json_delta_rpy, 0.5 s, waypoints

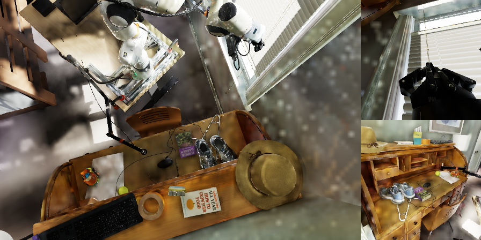R 520 406 699, 44 50 -74, -76 65 -1, 6. Camera 615 -272 1642, -13 13 -98, 72 69 0

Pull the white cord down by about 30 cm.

{"arm": {"position": {"x": -1.3, "y": 4.3, "z": -62.0}, "rotation": {"roll": 0.2, "pitch": 0.2, "yaw": 1.3}, "grip": 0.00}}
